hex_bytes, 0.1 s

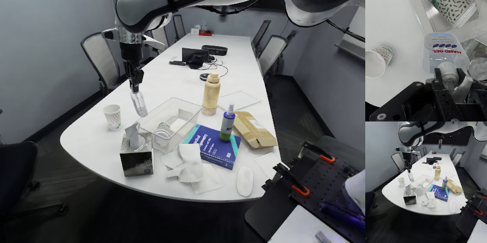R -176 302 644, -5 100 1, 58 4 -82, 25. Camera 597, 3 58 81, 100 -4 0

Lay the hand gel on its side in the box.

92E88F85583989D668FF4
